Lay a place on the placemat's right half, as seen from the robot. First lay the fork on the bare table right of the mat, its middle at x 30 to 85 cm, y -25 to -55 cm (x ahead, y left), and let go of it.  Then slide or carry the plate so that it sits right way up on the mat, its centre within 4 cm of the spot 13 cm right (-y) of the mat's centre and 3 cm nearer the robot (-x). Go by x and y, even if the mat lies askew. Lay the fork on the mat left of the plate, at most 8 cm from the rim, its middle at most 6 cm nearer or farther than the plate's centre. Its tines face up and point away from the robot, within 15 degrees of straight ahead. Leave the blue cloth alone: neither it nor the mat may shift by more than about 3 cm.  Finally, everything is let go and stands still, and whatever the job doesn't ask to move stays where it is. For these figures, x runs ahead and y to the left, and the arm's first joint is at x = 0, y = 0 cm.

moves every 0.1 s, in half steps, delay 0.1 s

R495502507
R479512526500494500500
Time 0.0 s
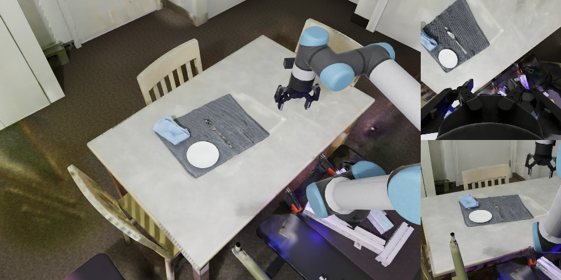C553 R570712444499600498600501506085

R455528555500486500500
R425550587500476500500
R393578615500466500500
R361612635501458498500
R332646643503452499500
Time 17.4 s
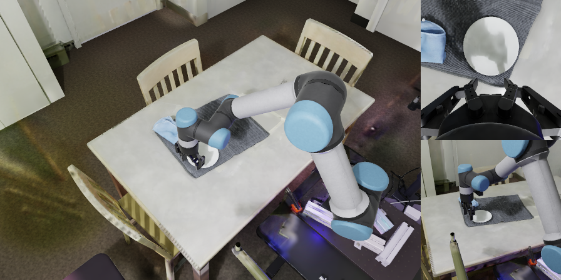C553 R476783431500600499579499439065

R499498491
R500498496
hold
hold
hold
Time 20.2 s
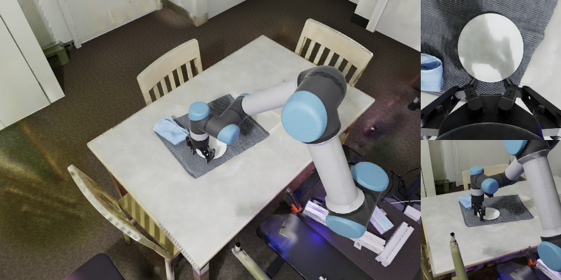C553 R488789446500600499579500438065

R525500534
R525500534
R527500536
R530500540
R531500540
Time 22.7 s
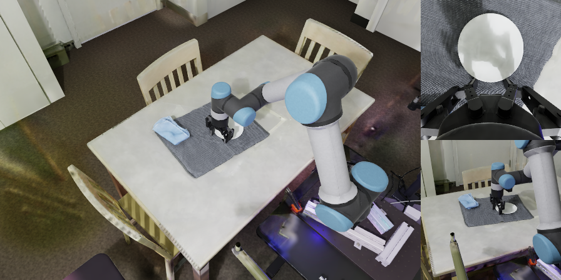C553 R508789472500600499579500438065

R525500534
R528500537
R530500540
R530500540
R525500534
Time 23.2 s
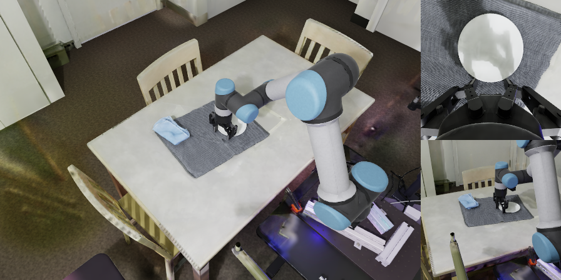C553 R512789477500600499579500438065

R523500528
R520500525
R517500522
R514500518
R505498509
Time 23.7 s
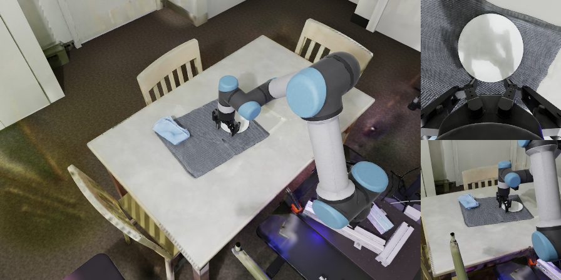C553 R515789481500600499579500438065

R498494499
R494492493
R494484493
R494476493
R495470496
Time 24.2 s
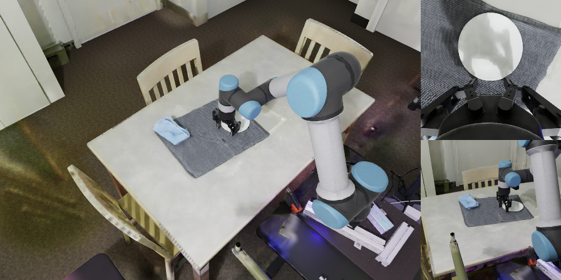C553 R515788480500600499579500438065

R496464499
R497462501
R497460503
R499468504
R499476504
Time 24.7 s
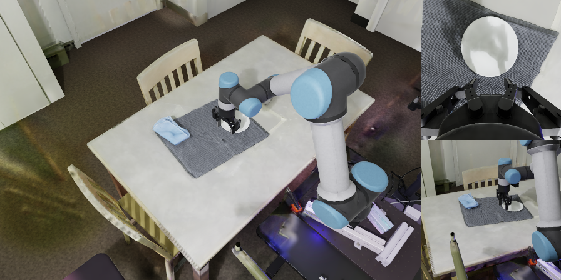C553 R515783480500600499579500438065

R499486504
R499492504
R499494504
R499496504
R499498504
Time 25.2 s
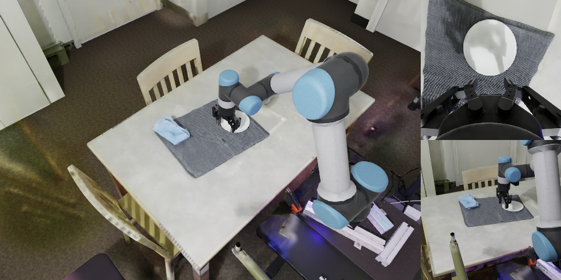C553 R514781480500600499579500438065

hold
hold
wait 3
R512502520
R545502576
R600502655
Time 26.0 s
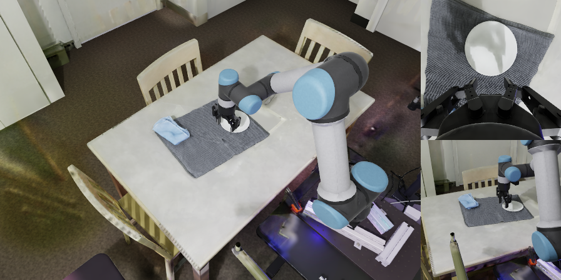C553 R515781482500600500579500439065

R670504734
R654506704
R710506737
R666508675
R719508698
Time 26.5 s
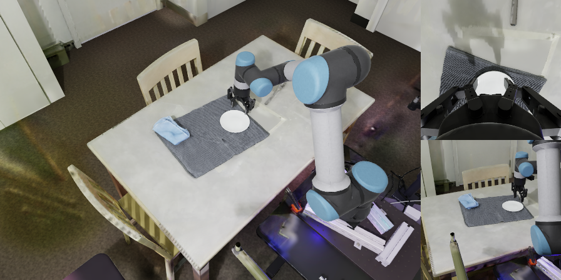C553 R538781513500600500579500438065

R671508644
R715508659
R666508614
R685508615
R659508593
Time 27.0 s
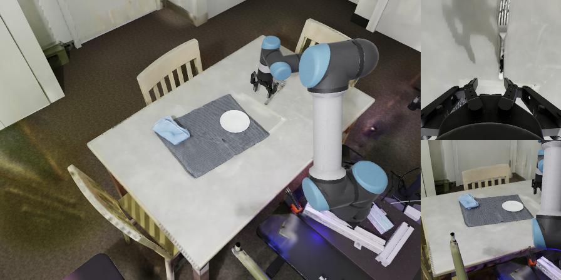C553 R566781536500600500579500439065

R620508566
R578508541
R543506521
R522506509
R510506502
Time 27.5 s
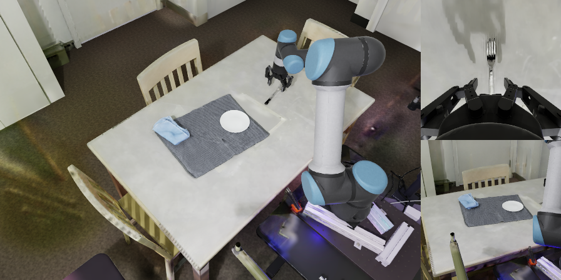C553 R581781544500600500579500438065

R501504498
R495502496
R493500495
R493500497
R493500497
R494500498
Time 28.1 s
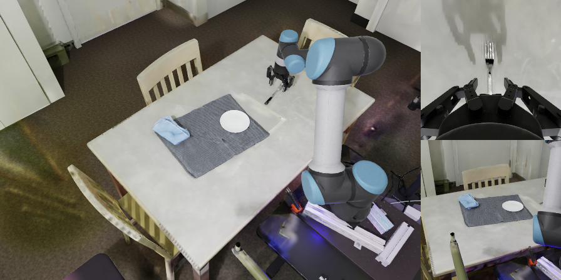C553 R581782544500600499579500439065

R496500499
hold
hold
hold
hold
R500510500500500500465
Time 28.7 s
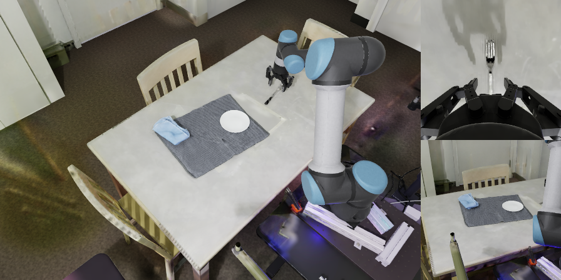C553 R581782544500600499579500439065

R497520501500500500465
R497530501500502500465
R496536500
R497532501500502500476
R497530501500502500491
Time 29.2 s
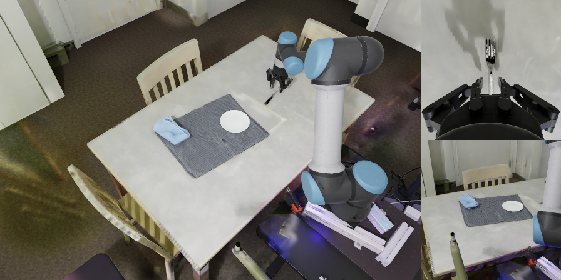C553 R580785544500600500578500438030

R498526499
R498522499
R499520497
R501516498
R501512498
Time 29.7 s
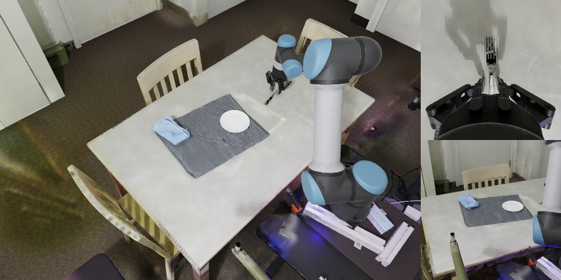C553 R580788544500600500578500438030

R501508498500500500470
R501506498500500500470
R500504500500500500470
hold
R500500500500500500482
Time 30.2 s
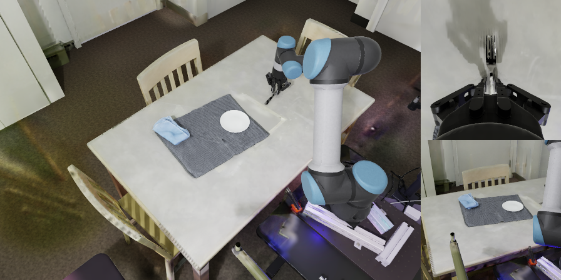C553 R580789544500600500578500438007

R500500500500500500493
R500500500500500500493
R500500500500500500493
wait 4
R500498500
R500496500
R500486500
R500478500
R500470500
R499460502
R500454504
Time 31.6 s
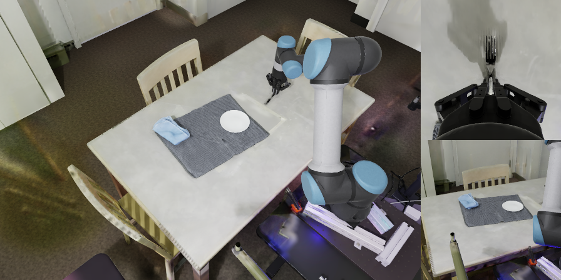C553 R580788543500600499578499438007

R500450506
R500458506
R499466508
R499474508
R499478508
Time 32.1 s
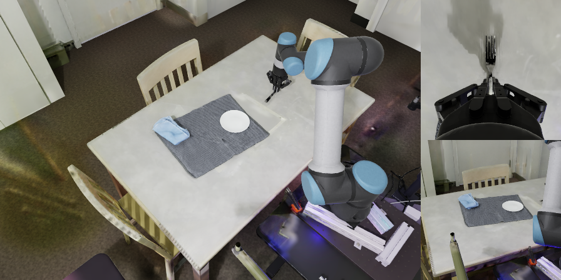C553 R580784543500600499578499438007

R499482508
R499482508
R499484508
R500488506
R499494504
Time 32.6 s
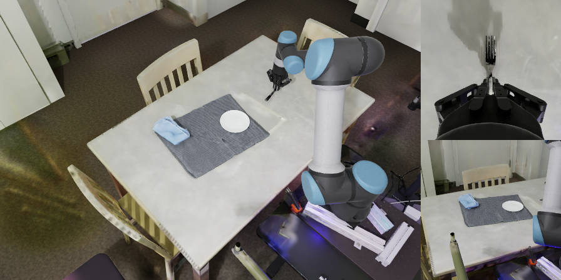C553 R580782544500600500578500438007

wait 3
R501504498
R501504498
hold
hold
R501504498
R501504498
R501504498
R488504491498494499493
R452504475498478499493
R399502445498456499493
R340502409498428499493
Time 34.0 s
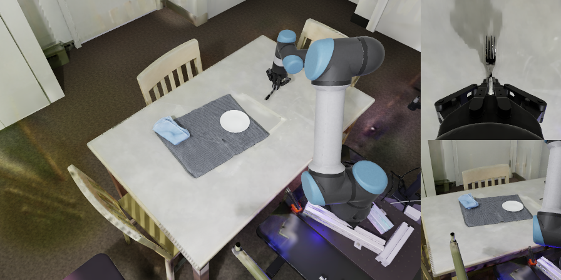C553 R577782543500600500581500441007

R287500369500402500493
R323498388500418500493
R298496357502402501493
R284494327502390501493
R327494355502410501493
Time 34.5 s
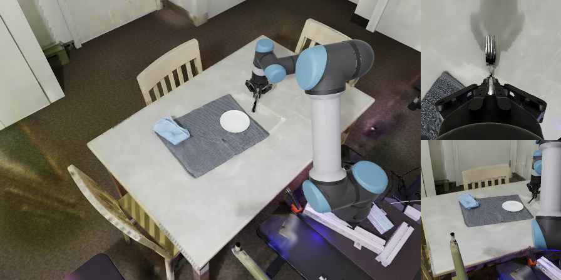C553 R545783522500600500599500489007

R313494324500398500493
R313494302500390500493
R355494338500412500493
R357494322500406500493
R372494323502410501493
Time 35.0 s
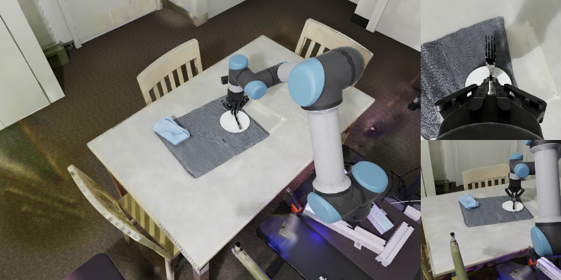C553 R522782499500600499594500535007

R387496329502414501493
R409496359502430501493
R440496401500452500493
R465494441500472500493
R482494469500486500493
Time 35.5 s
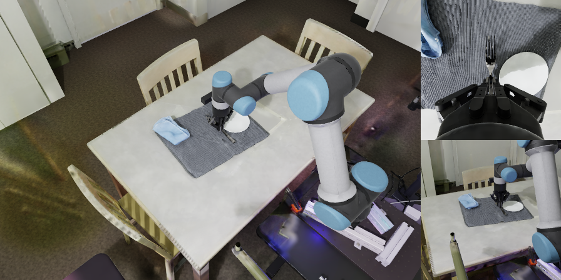C553 R507783478500600500575500566007

R492494486500492500493
R497494492
R499496497
R499496497
hold
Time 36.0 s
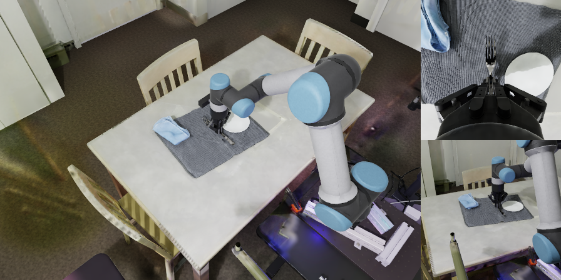C553 R506782476500600500573500569007

hold
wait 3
R502510501
R502520501
R500520500
R500526500
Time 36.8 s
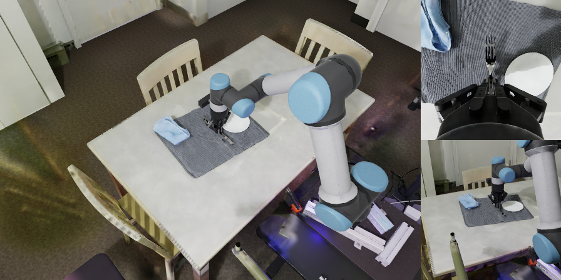C553 R506782476500600500572500569007

R500530500
R502528501
R502528501
R502528501
R502524501
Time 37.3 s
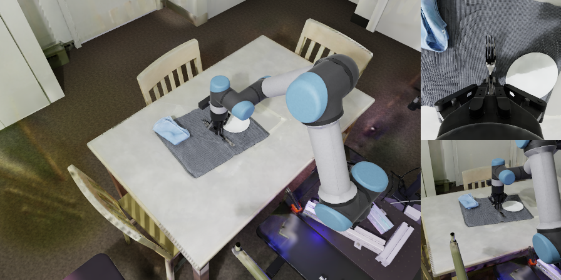C553 R506785476500600500572500569007

R502522501
R502518501500502500516
R502514501500502500516
R502512501500502500516
R502510501500502500516
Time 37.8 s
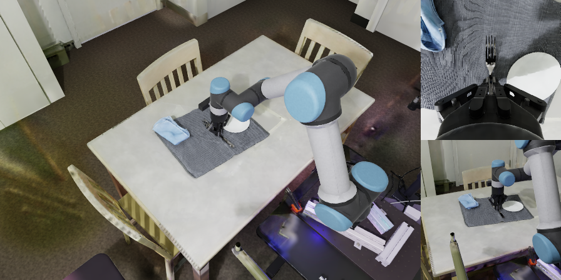C553 R506787476500600500573500569019

R502510501498500499510
R502508501
R500506500
hold
hold
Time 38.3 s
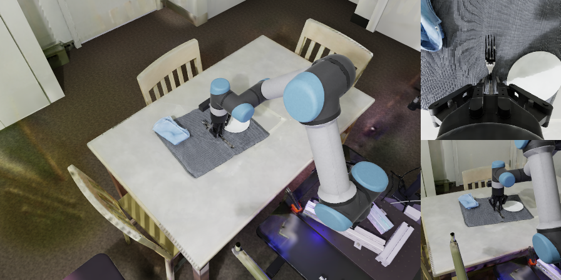C553 R507788476500600500573500569024

hold
R497496501
R499496502
R499492502
R499486502
R499482502
R499476502
R499470502502500501532
R499466502502500501532
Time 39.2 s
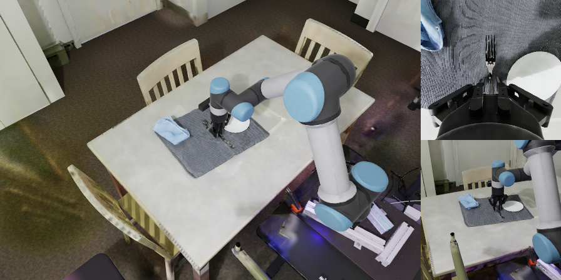C553 R507787476501600499573500569024

R499464502502500501532
R499462502502500501532
R499470502502500501520
R497476501502500501506
R497484501
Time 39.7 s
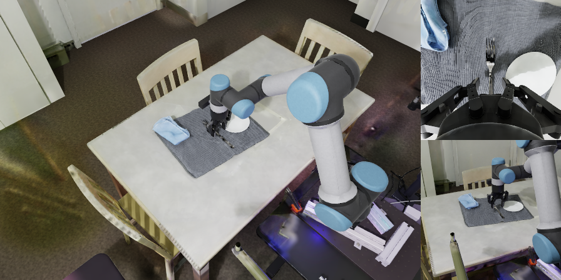C553 R507783476501600499573500569056

R497488501
R500490500
R500492500
R500492500
R500494500
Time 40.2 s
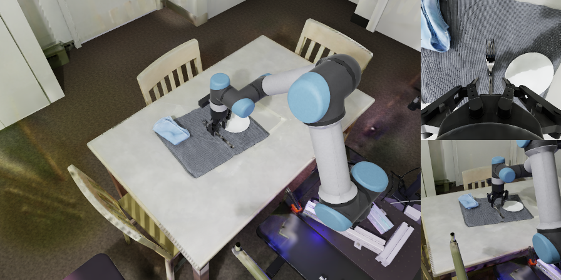C553 R506782476500600500573500569056

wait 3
R501504498
R501504498
R501504498
hold
hold
R504468495
R515392482
R533318466
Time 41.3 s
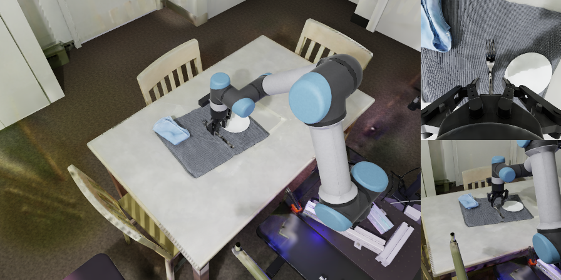C553 R507780476500600500573500569056

R538296459
R532332467
R522386476
R513434488
R506464496
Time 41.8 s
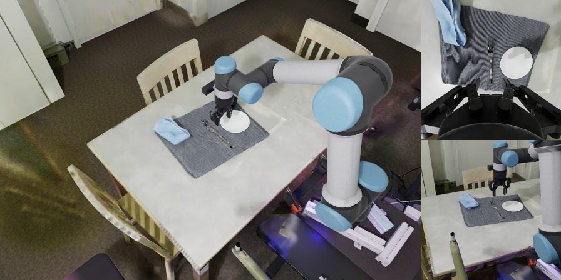C553 R511757470501600500573500569056

R502480501
R499486504
R499490504
R499494504
hold
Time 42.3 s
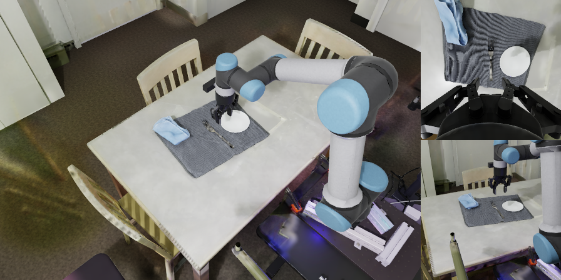C553 R512754470500600500573500569056

hold
hold
hold
hold
hold
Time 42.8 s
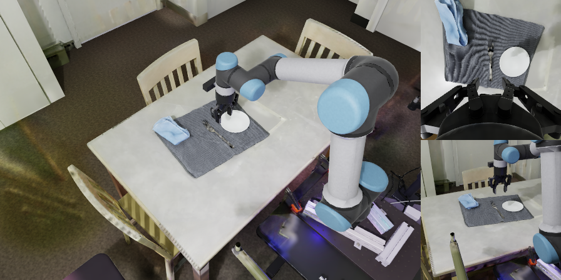C553 R512754470500600500573500569056

hold
hold
hold
hold
hold
